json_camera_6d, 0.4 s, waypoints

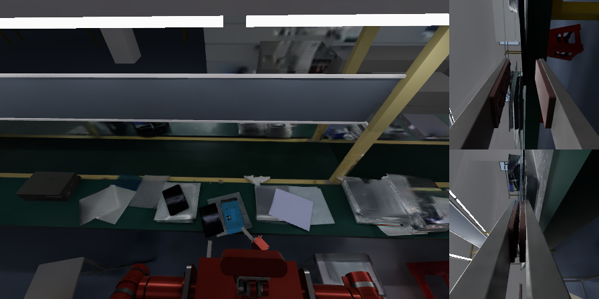R 110 476 1078, -64 -54 54, 4 68 73, 1. L -84 542 1043, 5 -73 68, 1 69 73, 22. Camera 1137, -2 -68 -74
{"right": {"position": [0.110, 0.476, 1.078], "rotation": [0.766, -0.489, 0.418, 0.039, 0.685, 0.728], "gripper": 0.001}, "left": {"position": [-0.084, 0.542, 1.043], "rotation": [0.999, 0.024, -0.043, 0.015, 0.686, 0.727], "gripper": 0.022}}

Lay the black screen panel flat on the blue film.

{"right": {"position": [0.112, 0.476, 1.080], "rotation": [0.769, -0.479, 0.423, 0.037, 0.694, 0.719], "gripper": 0.017}, "left": {"position": [-0.084, 0.542, 1.043], "rotation": [0.999, 0.024, -0.043, 0.015, 0.686, 0.727], "gripper": 0.021}}
